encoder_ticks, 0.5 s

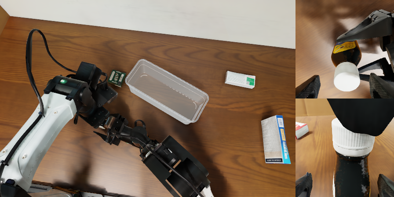R joints 52 140 55 79 -24 -3, 279 210 53, 25 96 -11, 97 -25 -1, 67. L joints -8 95 72 -68 1 26, 292 213 127, 0 0 -100, -55 -84 0, 51. Camera 156 13 777, 33 4 -94, 13 -99 1
2637,3636,2668,2947,1772,2015,67,1962,3127,2872,1278,2059,2339,51

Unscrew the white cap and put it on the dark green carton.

2637,3639,2671,2950,1794,2014,65,1964,3124,2845,1287,2060,2341,50
